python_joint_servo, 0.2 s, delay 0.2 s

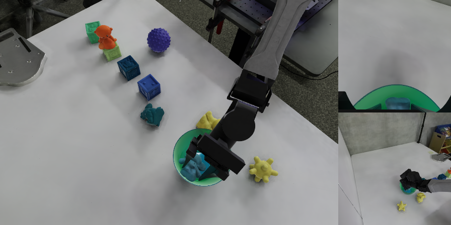R joints 22 161 119 8 13 -4, 636 209 60, 84 9 -54, 22 -96 18, 50. Camera 756 258 627, -29 -34 -89, -75 66 -1
arm.servo_j([0.379, 2.804, 2.085, 0.136, 0.226, -0.070])
arm.gripper.move(0.050)

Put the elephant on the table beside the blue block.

arm.servo_j([0.369, 2.837, 2.108, 0.143, 0.203, -0.094])
arm.gripper.move(0.052)
